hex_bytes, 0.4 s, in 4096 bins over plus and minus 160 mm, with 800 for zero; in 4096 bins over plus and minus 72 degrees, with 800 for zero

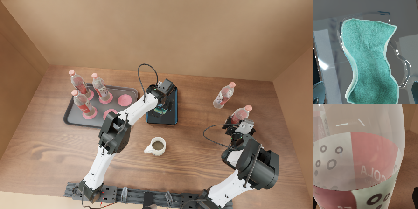R 457 798 339, 34 18 92, 94 0 -35, 95. L 39 826 458, 8 92 38, 97 1 -23, 91. Camera 895, 2 88 48, 100 -2 0

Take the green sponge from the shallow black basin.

80480A8177FC8027FF05380080080080080080013E
